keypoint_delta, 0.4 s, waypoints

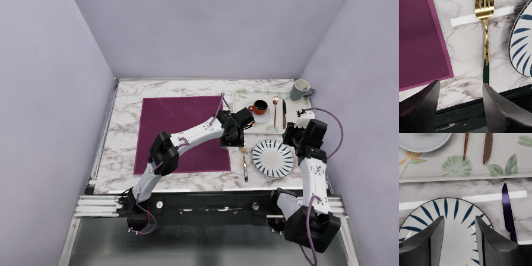R 403 789 439, 5 57 82, 100 0 -6, 36. L 156 832 402, 26 94 23, 97 -24 -11, 50. Camera 947, 0 87 49, 100 0 0

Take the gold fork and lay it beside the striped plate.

R500500500496500500505500500 L492491499501498503501499502
